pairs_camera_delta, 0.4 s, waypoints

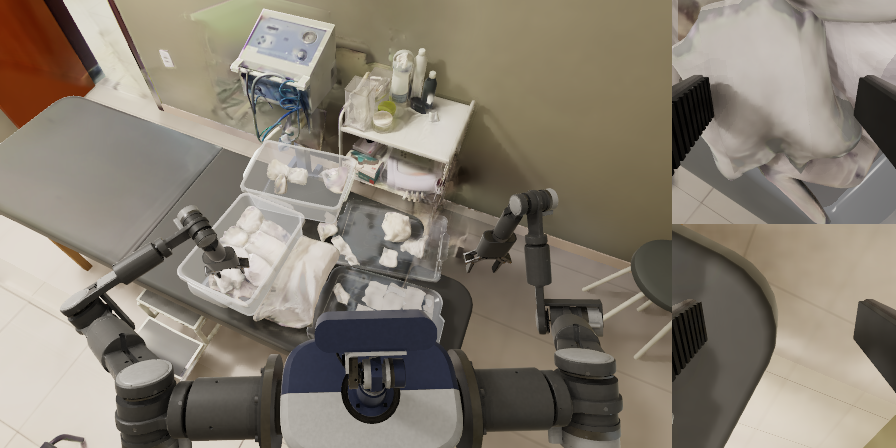R 463 148 1290, 0 59 81, 100 -1 0, 75. L -347 162 1335, -4 38 92, 97 -19 12, 70. Camera 1276, -2 -56 -83

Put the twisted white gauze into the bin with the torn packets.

R: position x=+0 y=+1 z=+0 | L: position x=+1 y=-17 z=-10 rotation rx=-0.1 ry=-0.1 rz=+0.1 grip=+2
